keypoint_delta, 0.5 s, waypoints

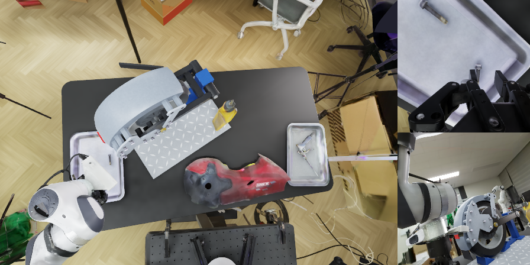R -296 841 -90, 1 100 1, 70 0 -72, 31. Camera 904, 13 98 17, 99 -13 0

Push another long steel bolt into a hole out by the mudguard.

R502546506496499501502499495
